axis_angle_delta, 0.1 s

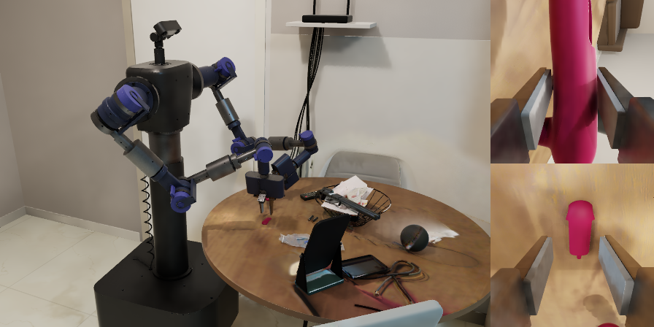R 439 -50 58, 2 18 -98, -100 7 -1, 34. L 379 130 74, -51 -74 -44, -27 -35 90, 29. Camera 937 -1678 887, -32 88 -34, 94 34 0

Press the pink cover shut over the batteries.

right position: -0.3 1.0 -2.7; rotation: -0.26 0.44 -0.86 0.7; gripper: 3.3
left position: 0.0 0.0 0.0; gripper: 0.0
